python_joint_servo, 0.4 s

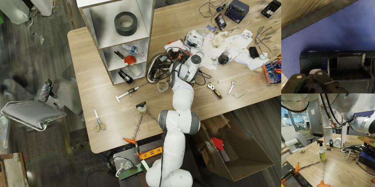R joints -19 55 -16 -72 19 134 5, 684 -398 124, 12 -8 -99, 69 72 3, 54. Camera 239 118 1427, 26 -8 -96, -25 -97 2
arm.servo_j([-0.330, 0.952, -0.277, -1.261, 0.323, 2.337, 0.087])
arm.gripper.move(0.054)

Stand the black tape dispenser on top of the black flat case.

arm.servo_j([-0.305, 0.666, -0.314, -1.556, 0.318, 2.346, 0.021])
arm.gripper.move(0.057)
